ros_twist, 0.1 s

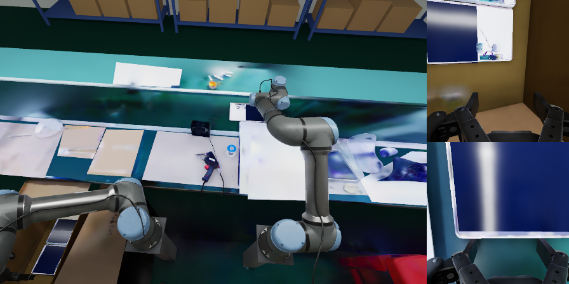R 826 -334 -3, 4 2 -100, 100 1 4, 80. L -212 912 -203, 1 -32 -95, 3 -95 32, 74. Camera -186 -10 1079, 57 2 -82, 7 -100 2

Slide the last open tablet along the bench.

right_twist: {linear: {x: 0.000, y: 0.060, z: 0.001}, angular: {x: 0.00, y: 0.00, z: 0.00}}
right_gripper: {position: 0.080}
left_twist: {linear: {x: -0.001, y: -0.010, z: 0.054}, angular: {x: 0.00, y: 0.00, z: 0.00}}
left_gripper: {position: 0.075}
